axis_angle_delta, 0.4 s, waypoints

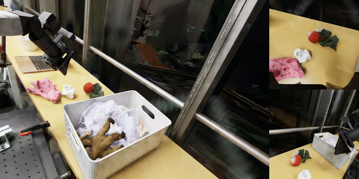R 436 270 232, 58 33 -75, 44 -90 -5, 54. Camera 281 -387 560, 62 62 -49, 77 -60 22

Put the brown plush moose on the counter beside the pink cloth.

position: 2.1 -16.7 1.1; rotation: -0.23 0.42 -0.88 14.0; gripper: 5.4
